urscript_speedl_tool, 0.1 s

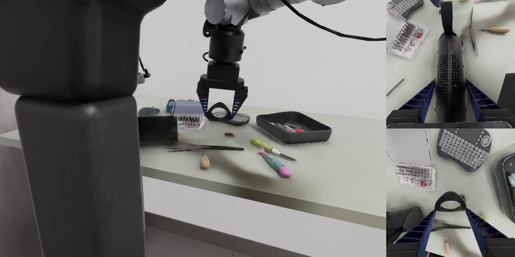R 76 232 819, -6 98 20, 99 8 -9, 74. L -150 272 774, 61 79 6, 9 1 -100, 73. Camera 300, 0 32 95, 100 0 0

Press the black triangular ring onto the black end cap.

speedl(in_tool([0.005, -0.036, -0.007, 0.11, 0.57, -0.33]), a=5) # right
rq_move(174) # right
speedl(in_tool([0.000, 0.000, 0.000, 0.00, 0.00, 0.00]), a=5) # left
rq_move(174) # left
